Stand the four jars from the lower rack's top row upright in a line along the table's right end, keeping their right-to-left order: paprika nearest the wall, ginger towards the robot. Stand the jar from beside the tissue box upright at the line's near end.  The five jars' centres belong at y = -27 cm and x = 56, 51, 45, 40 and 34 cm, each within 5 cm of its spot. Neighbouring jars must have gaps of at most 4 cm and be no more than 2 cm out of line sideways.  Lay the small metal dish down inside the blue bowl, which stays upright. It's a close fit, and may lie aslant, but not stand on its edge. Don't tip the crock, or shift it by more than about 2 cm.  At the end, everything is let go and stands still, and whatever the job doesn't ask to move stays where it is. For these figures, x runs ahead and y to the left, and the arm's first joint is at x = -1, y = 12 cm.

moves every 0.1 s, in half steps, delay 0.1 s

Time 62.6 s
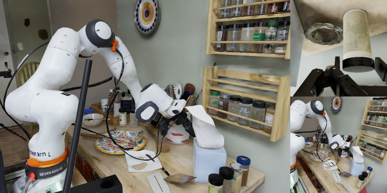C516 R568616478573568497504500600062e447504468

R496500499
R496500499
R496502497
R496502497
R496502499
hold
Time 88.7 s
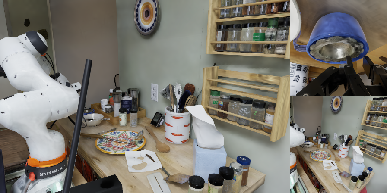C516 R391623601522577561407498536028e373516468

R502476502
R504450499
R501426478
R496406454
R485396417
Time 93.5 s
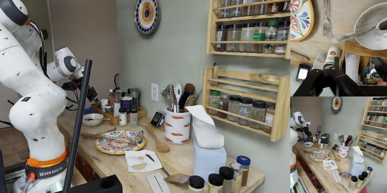C516 R431595547539591516437514577064e378488432

R595540316475544540500
R588544315477540541500
R584546315479536541500
R580548316483526537500
R578548316486520532500
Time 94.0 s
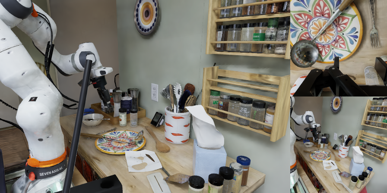C516 R455595519523597498460511591064e386482425

R576548312489510526500
R571548309493504521500
R569546309494498515500e486500457
R569546309495494511500e489500459
R572542315499492506500
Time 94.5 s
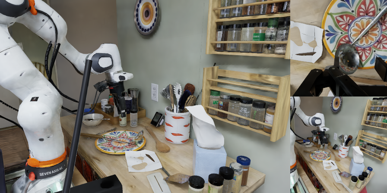C516 R476597490514599495466510594064e388481421

R577542318498492502500
R583538320498492498500
R587536321496494497500
R590534325496496497500
R590534329496498497500
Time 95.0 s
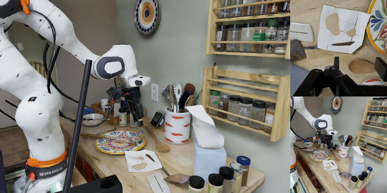C516 R499596461520598498468509594064e389481419

R585536335497498496500
R580542342500496498500
R569550348502494498500
R561554355504494499500
R552558362506494499500
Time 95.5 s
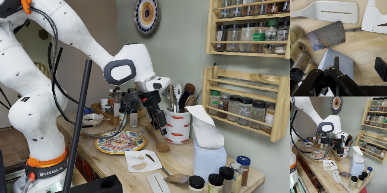C516 R520592432531595499472510596064e397478420

R547560367506492501500
R538564374508492501500
R533568381512492500500
R527572387514492500500
R525574396514490500500
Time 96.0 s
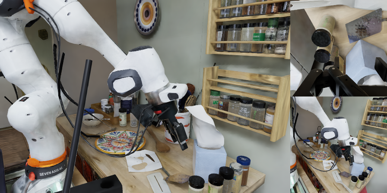C516 R533592405539592505474506596064e409476413

R520574409512490502500
R516572419510490503500
R504568453505490505500
R490566485501490508500
R479564511500490512500
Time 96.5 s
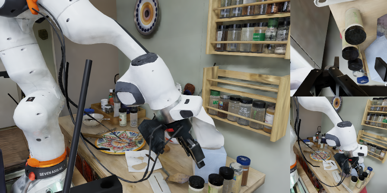C516 R540594388545589511473501596064e418476407

R472562520500490512500
R468562518500492512500
R466562517500492512500
R467556512500494512500
R473540510499494508500
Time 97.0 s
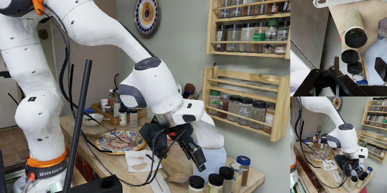C516 R539599390541590512471500596064e422476407

R484520504
R492502503
R498494500
R500492500
R500492500
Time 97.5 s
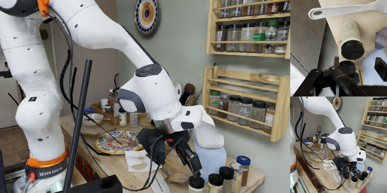C516 R537603390539591513469500595064e424476407

R500492502
R500492502
R498494502
R498496502
hold
hold
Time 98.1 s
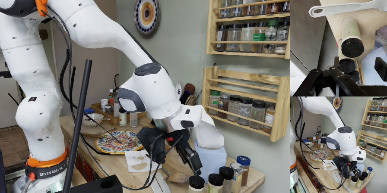C516 R537601391540591513469500595064e423476407

hold
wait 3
R506524501
R512546502502502502500
R518562502
R526572497
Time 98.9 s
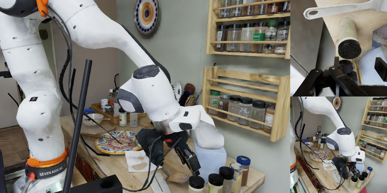C516 R536605393540590517469496595064e426476407

R535566489494500503500
R541558487492500501500
R540550485490500501500
R538544485492500501500
R532532484492500501500
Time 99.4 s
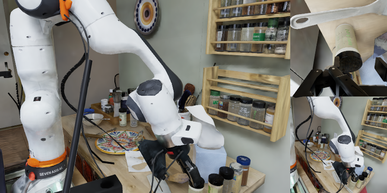C516 R540613394540590517469496595064e436478410

R519532487492500503500
R513528490494500503500
R515518492
R517510492
R517508492
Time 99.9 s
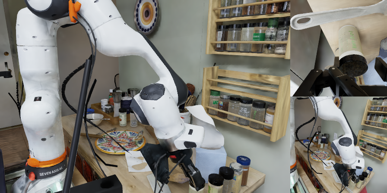C516 R540616393539591516469497595064e440479412

R515506492
R509506495
R505506495
R501502496
R500500498
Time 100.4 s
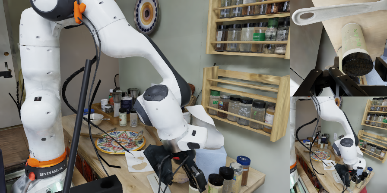C516 R542617392539591515469498595064e443479413

hold
R498496498
R498496500
R496498501
R496498503
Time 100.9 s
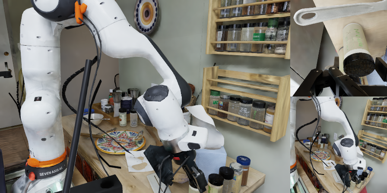C516 R542617392539591514470498595064e443480413

R496498503
R496498503
R496498503
R496498503
R496498503
R496498503
R496498503
R496498503
R496498501
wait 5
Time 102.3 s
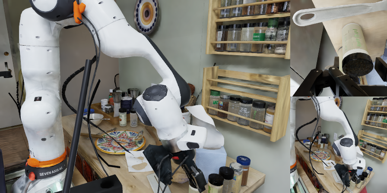C516 R542616392539591514470498595064e442479413

hold
R502500500498500500460
R502500500498500500460
R500500500500500500460
R500500500500500502460
R500500500500500502460
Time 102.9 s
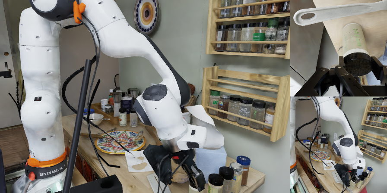C516 R542616392540591514470499595049e442479413

R500500500500500502460
R502490498500500502460
R503480496
R508480485
R513480474
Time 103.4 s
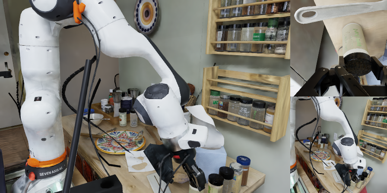C516 R543616392538591513469499595049e442479413

R518486467
R522490465
R525500473
R523510479
R520520483
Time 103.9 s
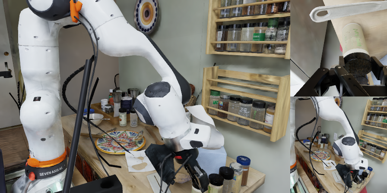C516 R543614387539591513470499595049e442479412

R519524487
R519520491
R521514493
R522508495
R518506496
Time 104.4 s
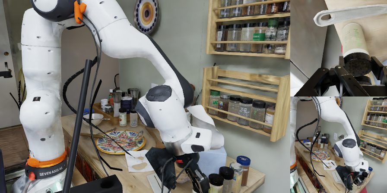C516 R544616386539591513470500595049e444480413

R518506498
R516506498
R516506496
R512506496
R506506497
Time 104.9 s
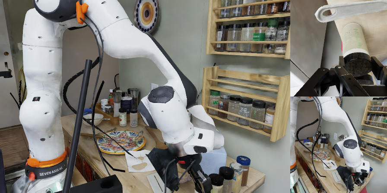C516 R546616386539591514470498595049e446480413

R500506500
R496506501
R494506501
R494506501
R494506501500500500515
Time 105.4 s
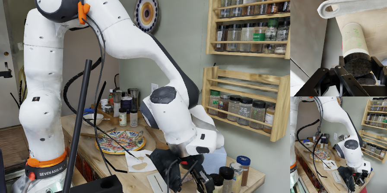C516 R547616386539591514470498595049e447481413

R494504501500500500515
R494504501500500502515
R494500501498500502509
R494472501
R492446499
